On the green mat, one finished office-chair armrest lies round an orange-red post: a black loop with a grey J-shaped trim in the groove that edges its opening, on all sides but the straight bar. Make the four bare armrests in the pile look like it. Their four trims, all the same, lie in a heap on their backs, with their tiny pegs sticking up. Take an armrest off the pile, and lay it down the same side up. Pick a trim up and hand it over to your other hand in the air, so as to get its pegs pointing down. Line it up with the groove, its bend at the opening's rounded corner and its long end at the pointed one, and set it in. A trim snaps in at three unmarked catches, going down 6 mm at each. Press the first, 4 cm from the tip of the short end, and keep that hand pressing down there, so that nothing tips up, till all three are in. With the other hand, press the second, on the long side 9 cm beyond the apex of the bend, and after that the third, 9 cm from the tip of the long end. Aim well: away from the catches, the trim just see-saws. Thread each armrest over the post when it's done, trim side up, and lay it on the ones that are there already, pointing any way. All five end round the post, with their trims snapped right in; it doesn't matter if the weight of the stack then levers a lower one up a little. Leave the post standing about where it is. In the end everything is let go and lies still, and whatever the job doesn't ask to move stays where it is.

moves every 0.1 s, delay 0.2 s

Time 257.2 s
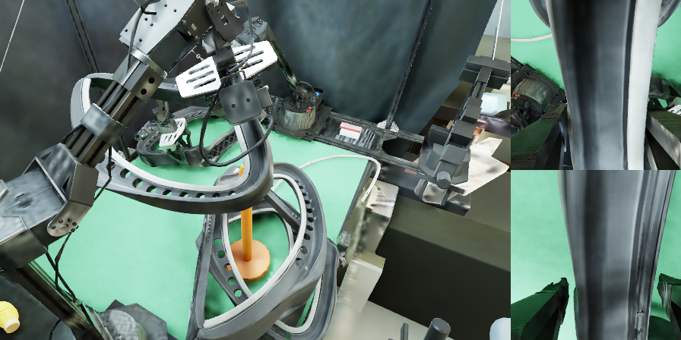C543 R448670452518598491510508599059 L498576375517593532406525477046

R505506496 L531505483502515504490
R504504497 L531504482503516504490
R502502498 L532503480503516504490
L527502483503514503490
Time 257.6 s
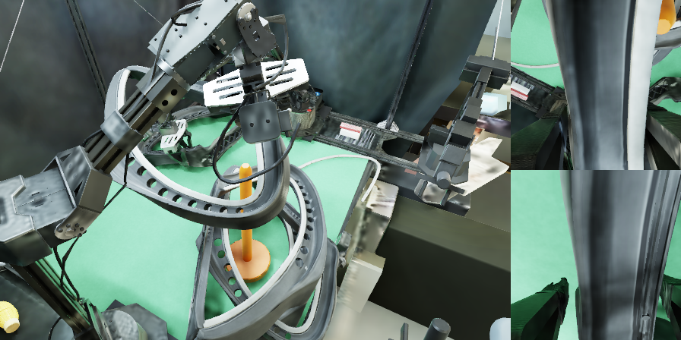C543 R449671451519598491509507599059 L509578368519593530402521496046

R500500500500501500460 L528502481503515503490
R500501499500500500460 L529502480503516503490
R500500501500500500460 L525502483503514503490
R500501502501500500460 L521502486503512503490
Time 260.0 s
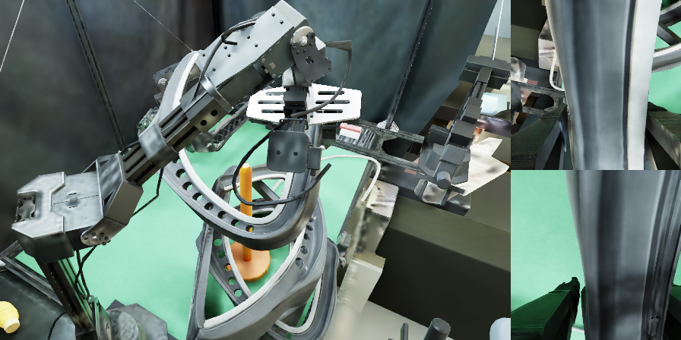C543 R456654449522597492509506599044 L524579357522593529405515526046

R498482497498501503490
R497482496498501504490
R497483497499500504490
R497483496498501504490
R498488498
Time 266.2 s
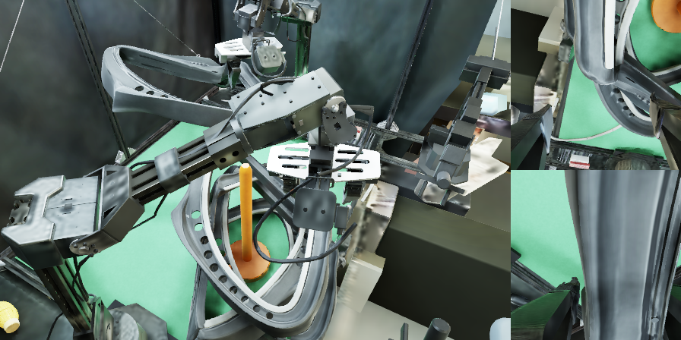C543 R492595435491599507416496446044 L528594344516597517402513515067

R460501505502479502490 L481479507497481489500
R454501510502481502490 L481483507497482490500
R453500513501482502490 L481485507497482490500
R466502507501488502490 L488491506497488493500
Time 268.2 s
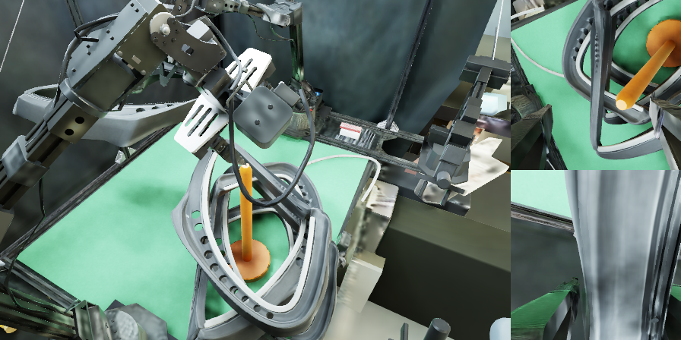C543 R437604455477597496496495400044 L501570349544585529441551437067

R470537484500493500490 L490494508497487494500
R470537479500492501490 L489493508497487494500
R470535477499493502490 L490494509497487494500
R472533475499493502490 L490493509497487494500
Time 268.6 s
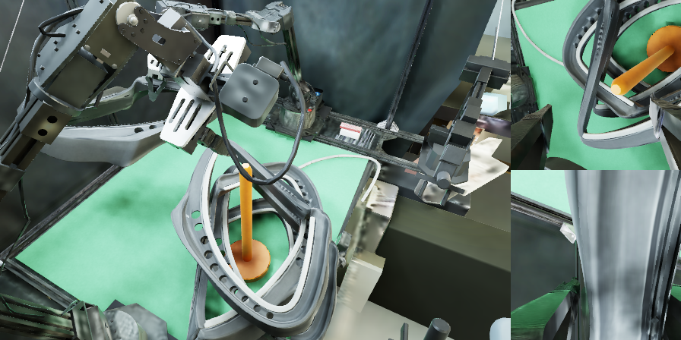C543 R427616451477597495506497400044 L496566350547582533459554427067

R473533474499493502490 L490492509497487494500
R481524479499494501490 L495496508498491496500
R483522479499494501490 L495495508498491496500
R483522479499494501490 L494493508498490495500
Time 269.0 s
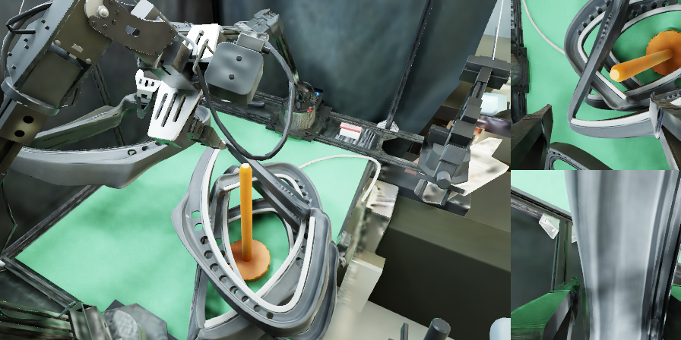C543 R420625446476597494512497401044 L492564351548580537471554421067

R483522479498495502490 L493493509498490495500
R485520481498495501490 L494493508498491495500
R490514484498496501490 L497495508499494497500
R492511487499497501490 L499495507499495497500
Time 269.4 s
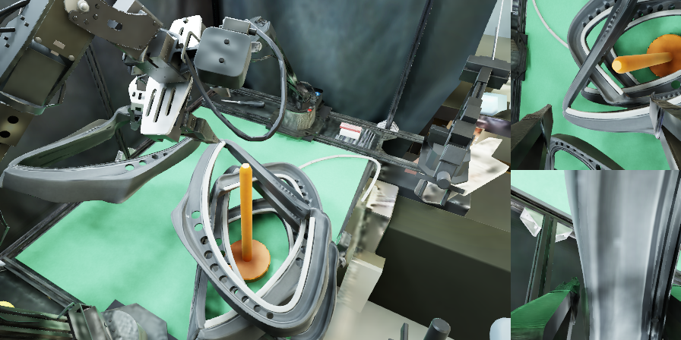C543 R414631442475596493517497401044 L489561352548578540483553417067

R492510487499497501490 L498495507499494497500
R493511487499497501490 L498496506499494497500
R493510488498497501490 L498496506499494497500
R494510489498497501490 L498496507499494498500
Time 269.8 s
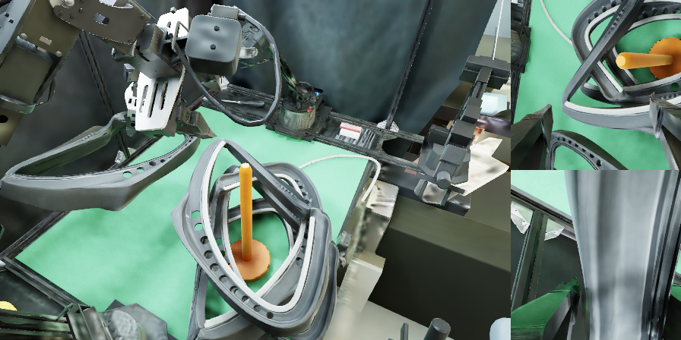C543 R412634440474596493518498402044 L487560352549576542490553416067

R495508490 L500498508499495499500
R496506490 L499497507499496498500
R497506491 L499497508499495498500
R497504491 L500497508500495498500
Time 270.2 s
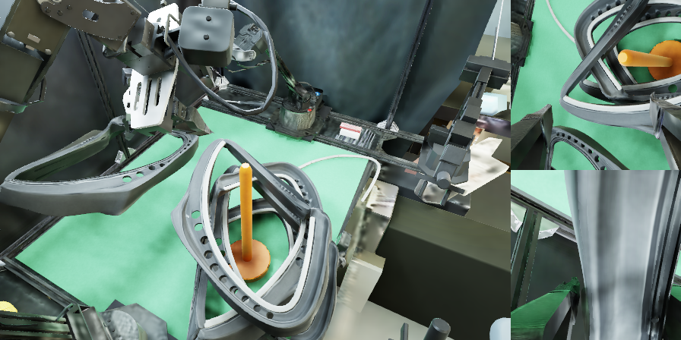C543 R411635438473596492520498402044 L485558352549575544497552414067

R499504492 L502499506
R500503492 L504500506
R500504492 L505502506
R500504493 L506502506
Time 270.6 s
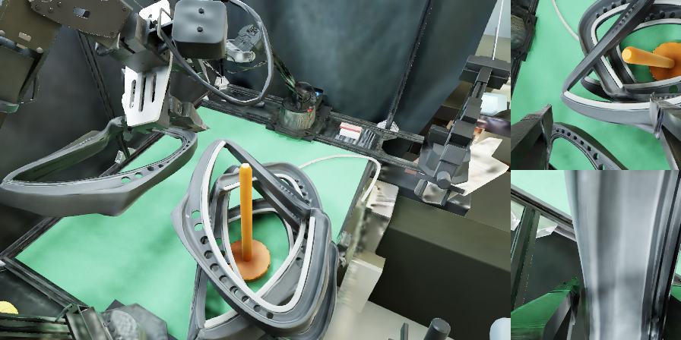C543 R410636438473596492520497402044 L484557353549574545500552415067

R500503493 L506503506
R499500496 L504502505
R499501498 L503501503
L501499502
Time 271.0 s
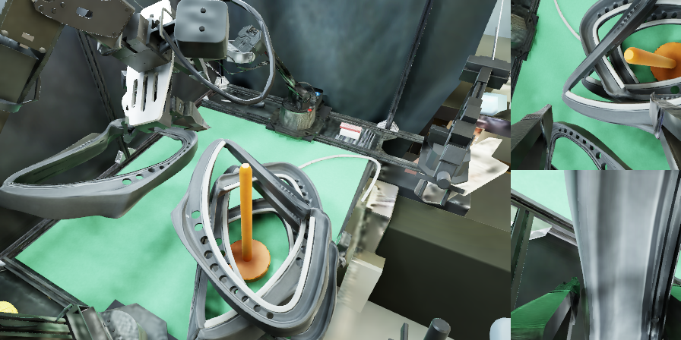C543 R410636436473596491521496402044 L485558354549575545500552414067

L501499501
hold
hold
hold
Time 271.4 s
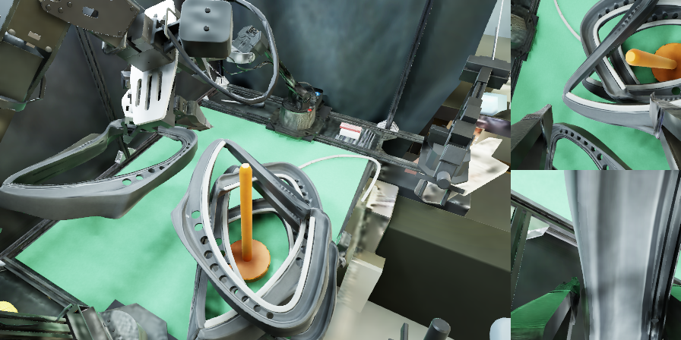C543 R410637436473596491521496402044 L485558354549574546500552415067

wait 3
R500504500501501499490
R500507501502501499490
R501518501504503499490
R502525501506505498490
R504535500508506497490
R506542500509506497490
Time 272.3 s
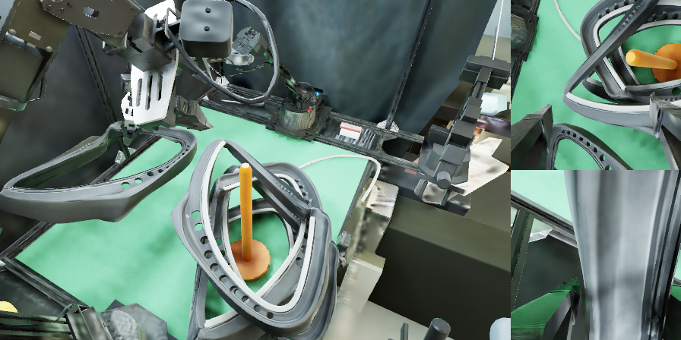C543 R409640437473596494518499402044 L485558354549574546500552415067

R507544499507504497490
R506544500506503498490
R505541501504502498490
R505538501503501499490
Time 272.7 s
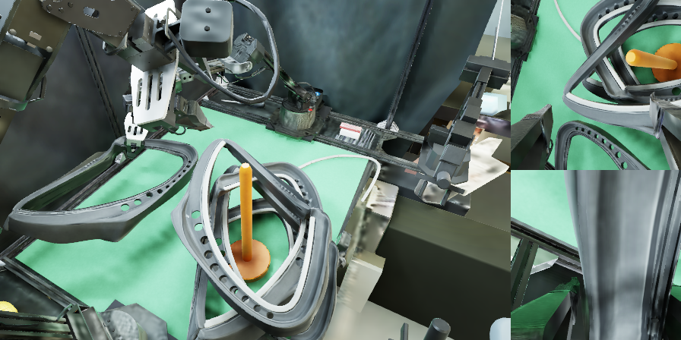C543 R410654436476597503513506401044 L485558354549575546500552415067

R504533501
R505530501
R505525502
R505520501
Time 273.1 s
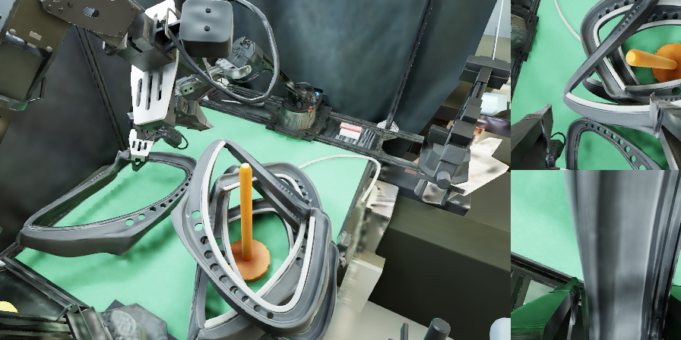C543 R411665436476597504512507401044 L485558354549575546500552415067

R504516501
R504514501
R504510501
R504508502
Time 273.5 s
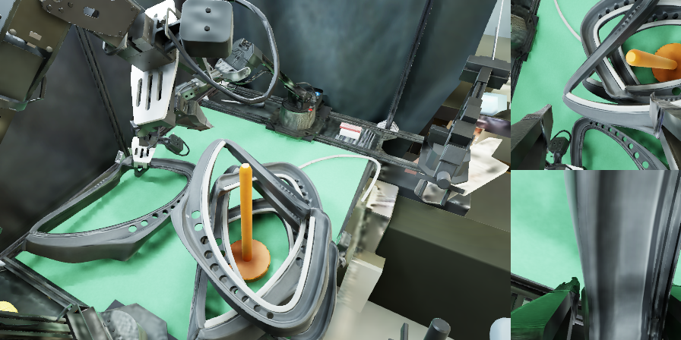C543 R411669436476597504512507401044 L485558354549575546500552415067

R505506502501500499522
R505506502501500499522
R505505502501500499519
R506505504502500498500
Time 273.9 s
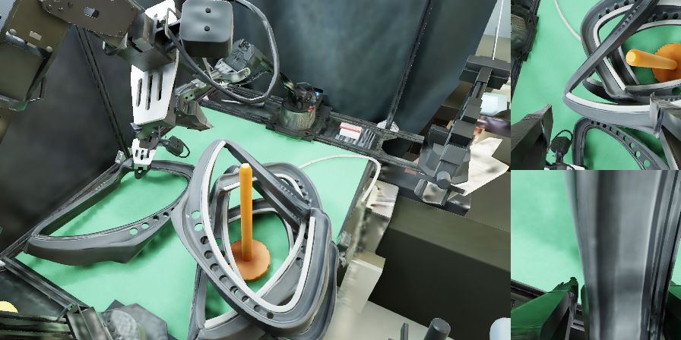C543 R410670435475597503511506401062 L485558354549575546500552415067

R505501503
R504497501
R505487500
R506478500
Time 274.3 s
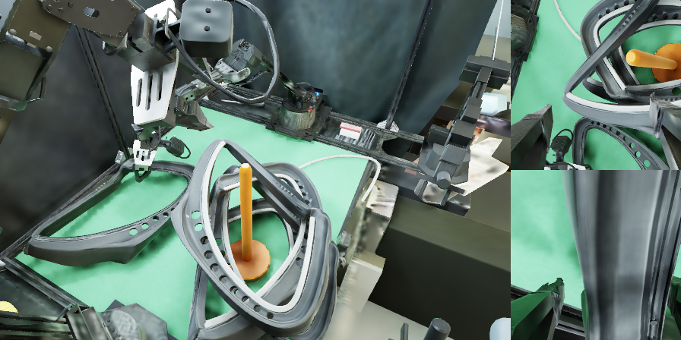C543 R412671436477597504511507401065 L485558354549575546500552415067

R511467499
R514460498
R524463501501498499500
R532468503501497499500
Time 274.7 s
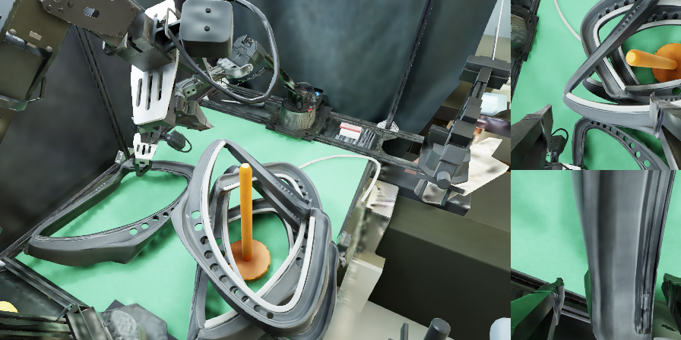C543 R415660436477597504511507401065 L485558354549575546500552415067

R539479506500496498500
R542489508500496498500
R539495508500496498500
R539498509500495498500
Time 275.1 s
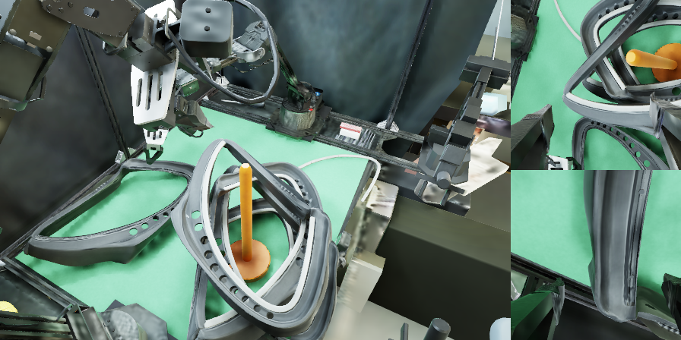C543 R428652438478598504515507401065 L485558354549574546500552415067

R541502510500495497500
R542503510500495497500
R530504507501496498500
R530505507501496498500
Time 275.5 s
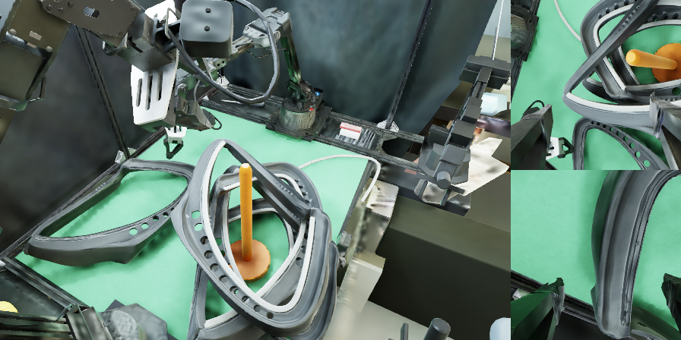C543 R440651441480598502519506402065 L485558354549574546500552415067

R535507509501496497500
R541508510501495497500
R531507506501496497500
R530508507501496497500
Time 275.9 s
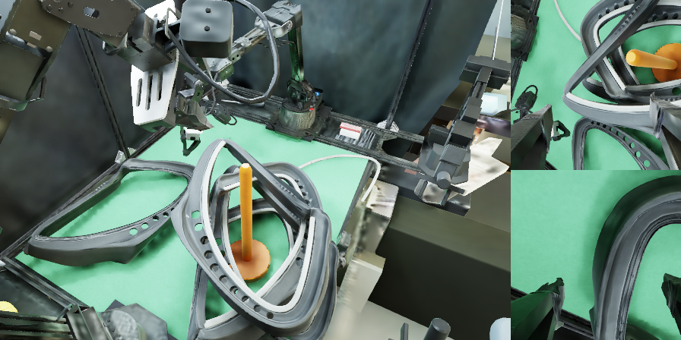C543 R452651444481598501523505403065 L485558354549574546500552415067

R535510509502495497500
R541510510502495497500
R531509506501496497500
R532509506502496496500
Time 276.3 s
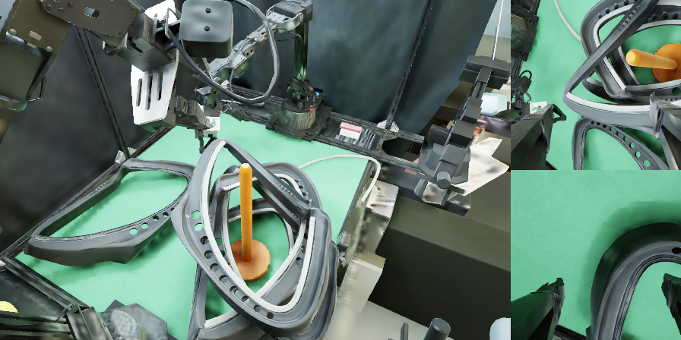C543 R464651446483599500529505404065 L485558354549574546500552415067

R535510508502496496500
R542510508502495496500
R531510506502497496500
R531510505502497497462
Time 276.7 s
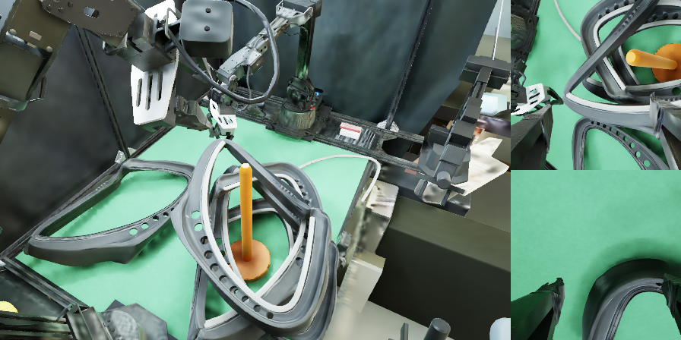C543 R475651448485599499533504406065 L485558354549574546500552415067

R536510506503497496462
R543510506503496496476
R532510505503497496494
R532510505503496496500
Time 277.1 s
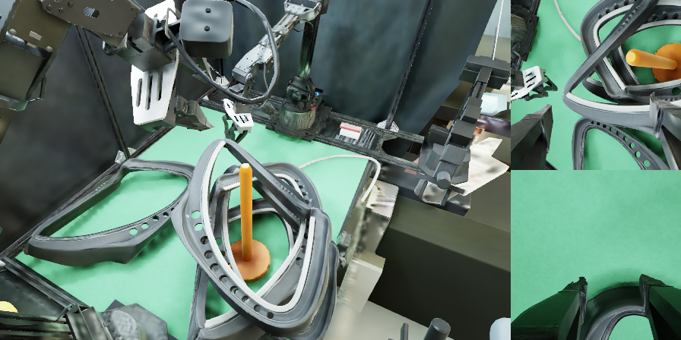C543 R486652449487599499536503407029 L485558354549574546500552415067

R536511506504496496500
R543510505504495496500
R531510504503497496500
R530510505503497496500
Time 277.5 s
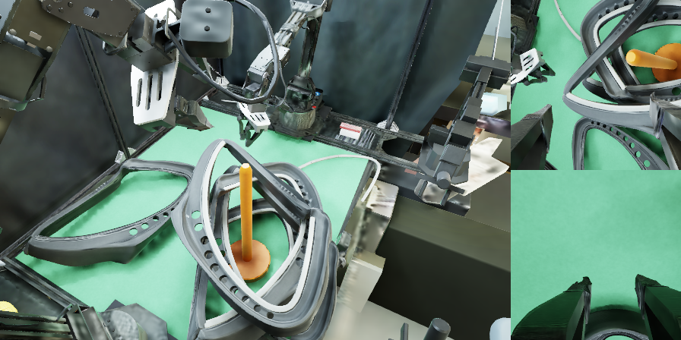C543 R498652450489599498540503409028 L485558354549574546500552415067

R534511506504497496500
R542512505504495495500
R545511505504494495500
R544511506504495496500
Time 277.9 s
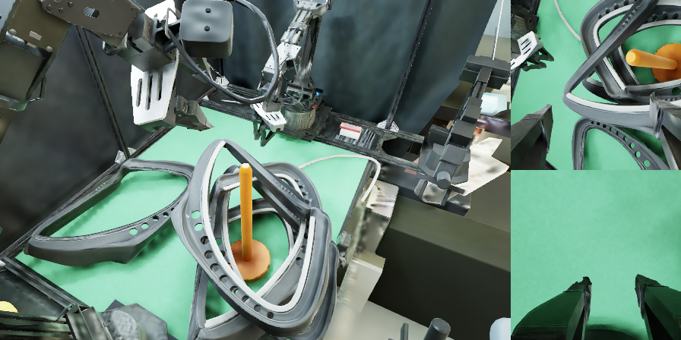C543 R510652450492600498544502410028 L485558354549574546500552415067

R543510505504495496500
R543511506505494496500
R543511506505495496500
R541511506505495496500
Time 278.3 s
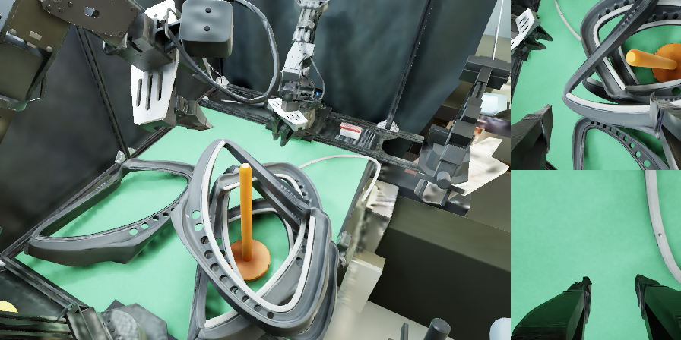C543 R525652451496600497549500413028 L485558354549574546500552415067

R536514506505495497500
R529515506504496498500
R524515504504497498500
R519514505504498498500
